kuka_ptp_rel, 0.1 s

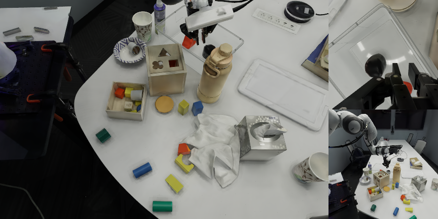R joints -11 48 20 -97 -34 152 -70, 701 99 168, 19 0 -98, -97 -15 -19, 20. Camera 538 -476 745, 2 45 -89, 100 -5 0

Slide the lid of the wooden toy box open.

PTP_REL {A1 -1.19, A2 -1.48, A3 0.30, A4 -2.05, A5 0.61, A6 -0.48, A7 -0.21}
GRIP(0.0)
